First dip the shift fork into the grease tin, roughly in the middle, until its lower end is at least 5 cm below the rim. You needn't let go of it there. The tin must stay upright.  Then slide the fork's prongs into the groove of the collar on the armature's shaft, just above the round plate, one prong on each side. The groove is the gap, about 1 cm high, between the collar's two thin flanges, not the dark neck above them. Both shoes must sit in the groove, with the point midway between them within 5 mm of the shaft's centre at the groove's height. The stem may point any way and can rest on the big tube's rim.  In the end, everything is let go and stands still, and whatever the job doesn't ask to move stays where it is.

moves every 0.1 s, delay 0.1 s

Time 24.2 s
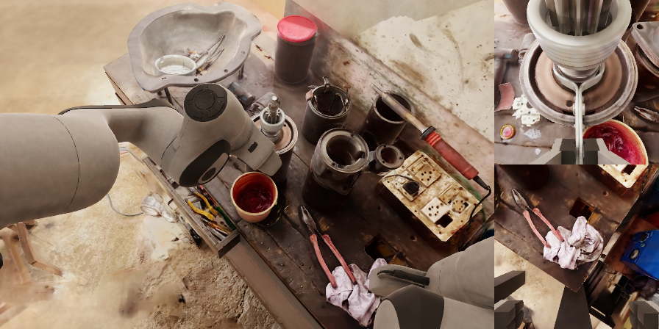C562 R570652266502600498596498473078e535565157 L498670352523594526573501431006e420566265

L501501501
hold
hold
hold
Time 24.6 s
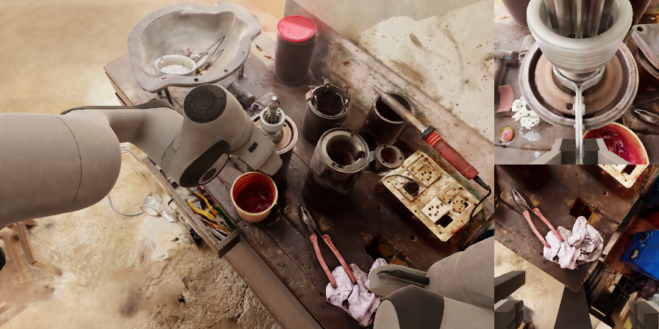C562 R570652266502600498596498473078e535565157 L499671353524593527573501431006e420566265

hold
hold
L499499499500500500527
L499499499500500500527
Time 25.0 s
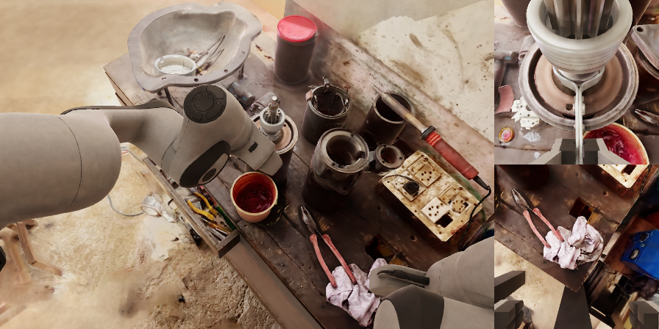C562 R570652266502600498596498473078e535565157 L499671353524593527573501431009e420566265

L499499499500500500523
hold
hold
hold
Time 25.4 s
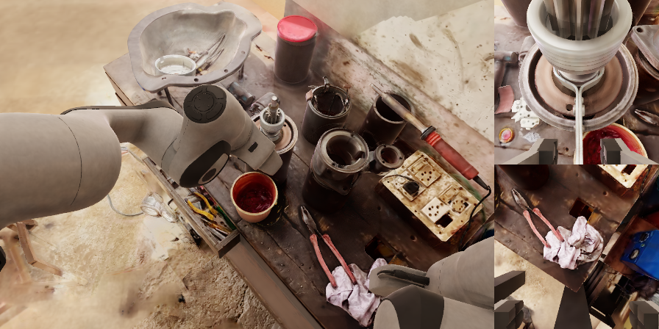C562 R570652266502600498596498473078e535565157 L499670353524593527573501431031e420566265

hold
hold
L493477493500500500540
L487454487500500500540
L487455486500500500532
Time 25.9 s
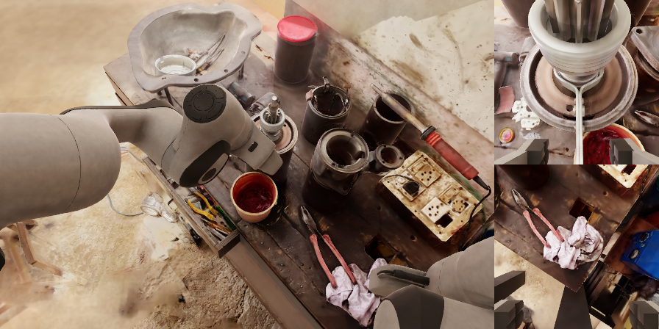C562 R570652266502600498596498473078e535565157 L499669353525593527573501432057e419566264

L487465486499501501511
L489482488
L492496491
L495502494497502500500
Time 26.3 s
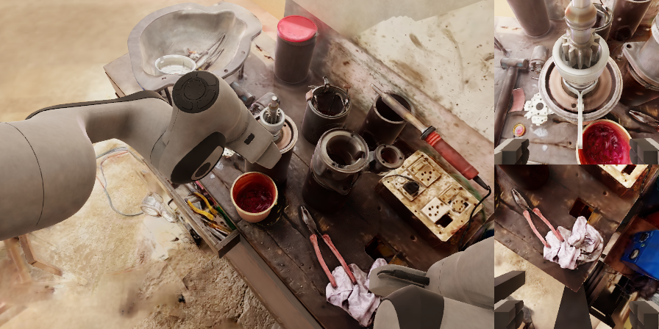C562 R570652266502600498596498473078e535565157 L497658351524593529574502432076e416562257

L497503496497502500500
L498500498
L499498499
L500498499
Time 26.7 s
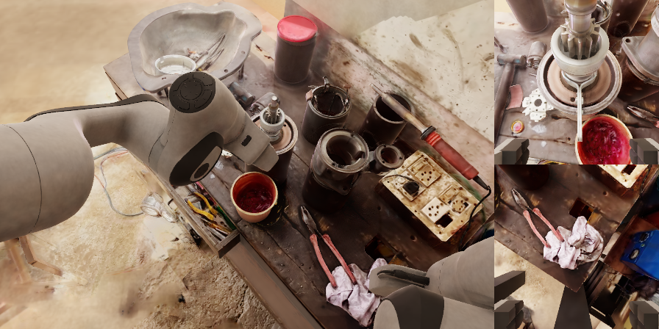C562 R570652266502600498596498473078e535565157 L496660350524593527573501431076e416562256

L501497500
L501497500
L500497500
L500498501
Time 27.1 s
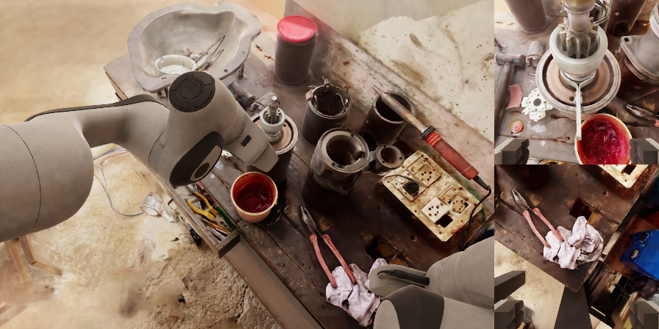C562 R570652266502600498596498473078e535565157 L496659349524593526572501431076e416562256

hold
hold
hold
hold
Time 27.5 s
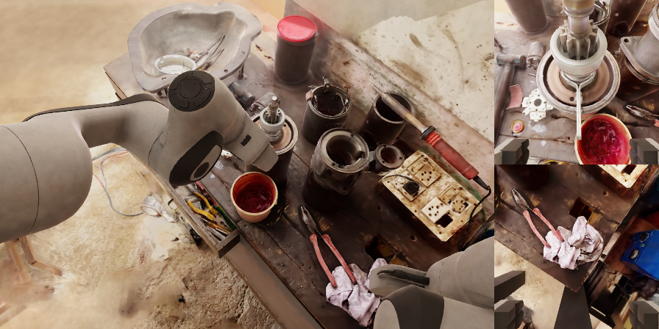C562 R570652266502600498596498473078e535565157 L496659349524593527573501431076e416562256

hold
hold
hold
hold
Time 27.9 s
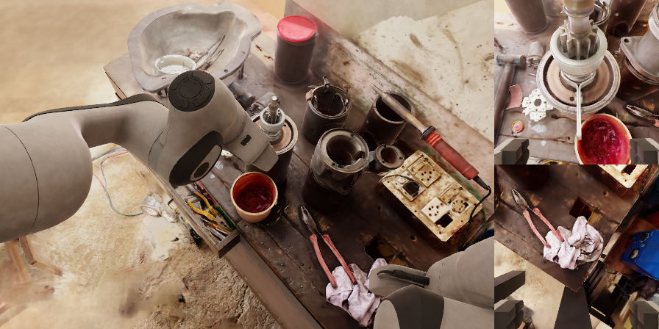C562 R570652266502600498596498473078e535565157 L496659349524593527573501431076e416562256

hold
hold
hold
hold
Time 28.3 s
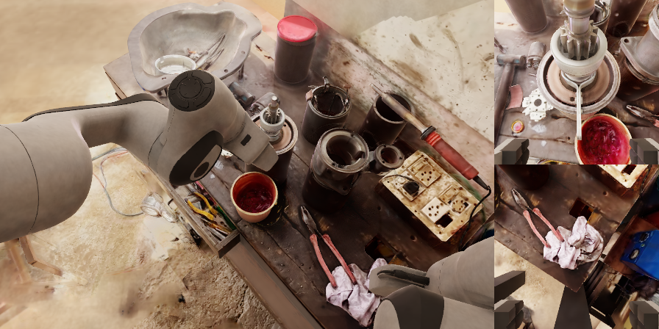C562 R570652266502600498596498473078e535565157 L496659349524593527573501431076e416562256

hold
hold
hold
hold
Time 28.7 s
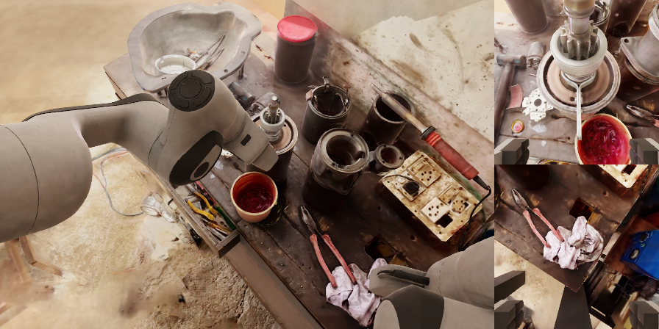C562 R570652266502600498596498473078e535565157 L496659349524593527573501431076e416562256

done
